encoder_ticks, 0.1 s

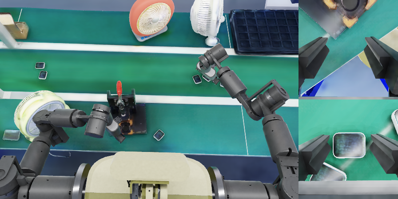R joints -23 87 29 -38 31 81 74, 626 -309 14, 30 -28 -91, -67 -75 1, 58. L joints 30 89 -19 -112 -65 117 -60, 276 160 88, 2 -1 -100, -64 -77 -1, 52. Camera -31 9 1236, 39 0 -92, 2 -100 1
1788,3039,2379,1614,2404,2967,2887,58,2389,3065,1828,772,1311,3374,1361,52

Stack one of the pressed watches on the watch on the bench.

1789,3043,2380,1616,2403,2968,2887,42,2389,3065,1828,772,1311,3374,1361,55
